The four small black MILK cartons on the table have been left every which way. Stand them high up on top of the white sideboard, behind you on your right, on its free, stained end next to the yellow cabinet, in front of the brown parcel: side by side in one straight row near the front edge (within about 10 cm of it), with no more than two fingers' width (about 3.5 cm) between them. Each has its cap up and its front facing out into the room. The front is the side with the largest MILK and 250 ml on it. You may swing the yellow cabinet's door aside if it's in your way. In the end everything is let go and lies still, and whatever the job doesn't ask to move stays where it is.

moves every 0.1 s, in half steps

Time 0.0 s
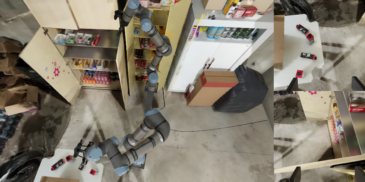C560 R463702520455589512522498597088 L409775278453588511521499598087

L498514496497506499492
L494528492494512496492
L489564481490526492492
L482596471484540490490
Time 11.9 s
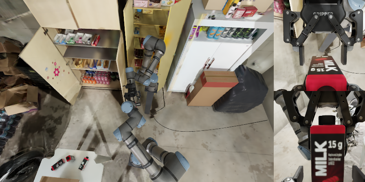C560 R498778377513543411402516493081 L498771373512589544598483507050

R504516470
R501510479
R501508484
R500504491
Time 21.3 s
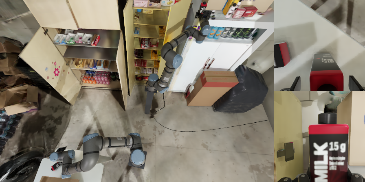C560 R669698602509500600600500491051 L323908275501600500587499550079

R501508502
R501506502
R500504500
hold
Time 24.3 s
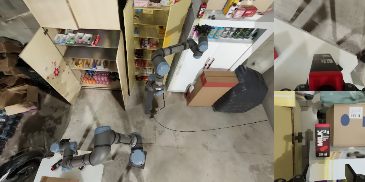C560 R661701554520498598598499480061 L341874287505600497593497536042

R410558284504536498500 L682386592493542490490
R407564285504540498500 L685390590493542490490
R402570290504544498500 L687394589494542492490
R401574292505548497500 L688394587495542494490
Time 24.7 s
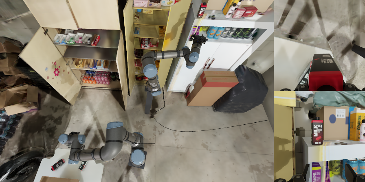C560 R649709524537496593593499463061 L366859300508599492598493517042

R399576293505554497500 L688394587497542495490
R401576292505560497500 L688392587498542496490
R401574292505566496500 L686390588501542497490
R403572291503572497500 L684388589502542499490
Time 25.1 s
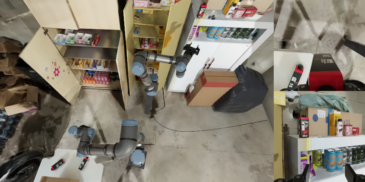C560 R638718498558494581581499442061 L389846311508599490600491499042

R402570290504578498500 L681386590503544503490
R400568289504584498500 L680384593506544504490
R393566289504590500500 L678384594507544506490
R390566291504594500500 L679384596510544507490
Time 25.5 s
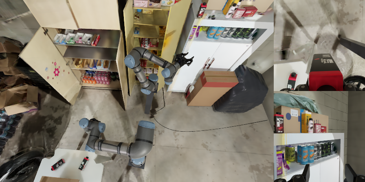C560 R626725473582492557557499418061 L410831322505599490598493481042

R379566296503596503500 L679384596510544508490
R372568301504598505500 L681386595512544508490
R361570309508600507500 L682388592513546509490
R350572316508600507500 L684388589513546509490
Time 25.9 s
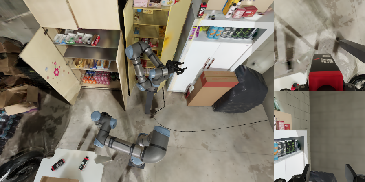C560 R614732451597493524524501403061 L429819332501600494594497465042

R339574325510600508500 L686390588515548508490
R332574333513598509500 L687390585516550510490
R320574345515596508500 L688388582518550509490
R313574353518594509500 L690388582520552510490
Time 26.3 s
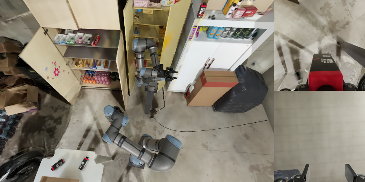C560 R592742427597497478478506403061 L454804344496600501583504445042

R304574364518592509500 L690386582522552510490
R297574372520588510500 L692386581524552509490
R290572381520584510500 L691384579526552508490
R285572388523582511500 L691384579525552506490
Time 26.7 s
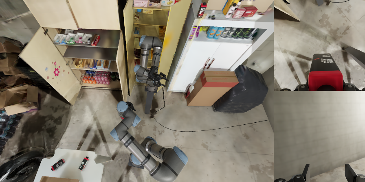C560 R572749413585502447447511416061 L474793353494599510571511430042

R280572397526578512500 L691384579527552505490
R277572405526576514500 L691382579528554503490
R284568415527570516500 L680388573528550503490
R293564424529566515500 L671394568527548501490
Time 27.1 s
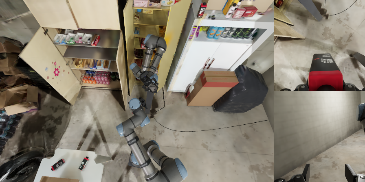C560 R546757400563513423422515439061 L497779363496597522554521418042

R319556438527556516500 L647410560522542501490
R342550450526548514500 L626422552520536500490
R378538464521538512500 L596440539515528500490
R407530475518528511500 L572454531512520501490
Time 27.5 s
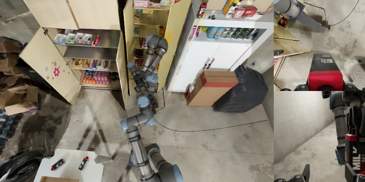C560 R525764392543526413410515460061 L514769369500595531539529413042

R435520484512520508500 L550466523509514500490
R455514488510514507500 L534476517507510501490
R470510492506508504500 L521484512504506500490
R482506495503506503500 L513490509
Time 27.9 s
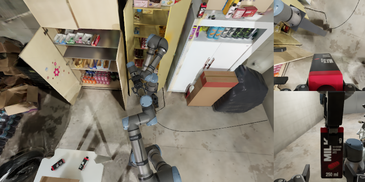C560 R517766390534532412406514468061 L520765372502594534534532411042

R490504498 L507492506
R495504498 L504494505
L502496504
L502496504
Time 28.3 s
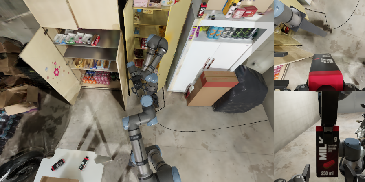C560 R516766390533532411406513470061 L521765372502594534533532411042

L499498503
hold
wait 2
R502504495500500500519
R503504488500500500519
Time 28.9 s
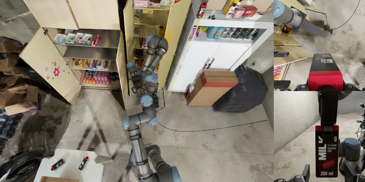C560 R516767390533532411406513470061 L521764373502594535533532411042

R507510472500500500519
R512514459499500498519
R517520441499500498511
R523524430
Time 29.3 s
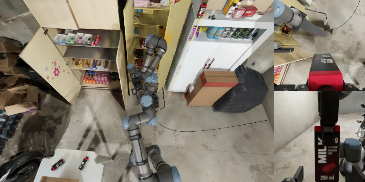C560 R517768387533532411406513470080 L521764373502594535533532411042

R524526427
R524526429
R522522439
R518518450
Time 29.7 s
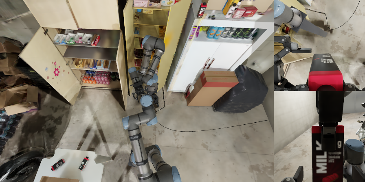C560 R520771377533532411406514470081 L521764373502594535533532411042

R514512463
R510510473
R507506481
R505504487
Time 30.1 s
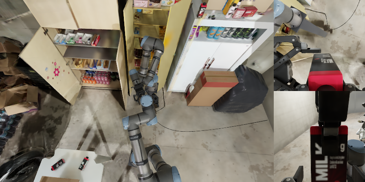C560 R521773373533532411406514470081 L521764372502594535533532411042

R503502492
R502502495
hold
hold
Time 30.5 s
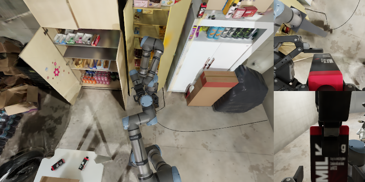C560 R522773373533532411406514470081 L521765372502594535533532411042

R499500498500500500460
R500500500500500500460
R500500500500500500460
hold
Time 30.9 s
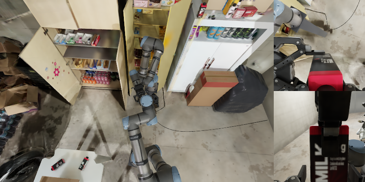C560 R522773373533532411406514470065 L521765372502594535533532411042

R500498500500500500460
R500498500500500500460
R500498500500500500460
R500498500500500500460
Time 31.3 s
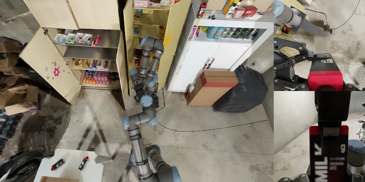C560 R522773372533532411406514470051 L521765372502594535533532411042

R500498500500500500460 L501498502500500500537
L501498502500500500537
R517498508499494498490 L500484496500500500537
R534496515498490496490 L500472491500500500537
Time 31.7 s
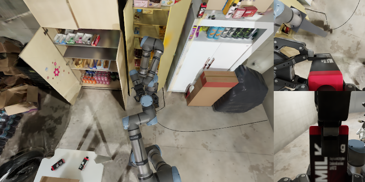C560 R522773373534532411406514469051 L521764372502594535533532411050

R572490537496478491490 L499442478500500500536
R605484555492468488490 L496416469500500500521
R643470579489454485490 L479422459497488499507
R672458599485446483490 L463434453494478501500
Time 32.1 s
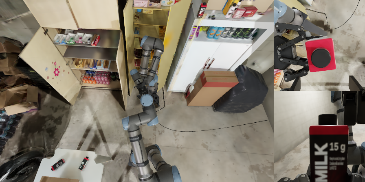C560 R531771377543528414410517460051 L521757370502594535534532412079

R688446615483438482490 L430482444487456501500
R694438628482434480490 L401526438483436501500
R695432639482432480490 L374572428479416503500
R691428645481430482490 L356606422478402504500
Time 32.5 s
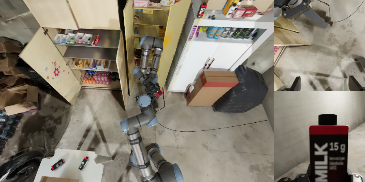C560 R554764390566518427425520437051 L512755364495595530550528418079

R688426653481426482490 L348630414476394505500
R683426657482424484490 L342644408477390506500
R678426664483418486490 L343650405479386507500
R673426669483416488490 L346654402480386509500
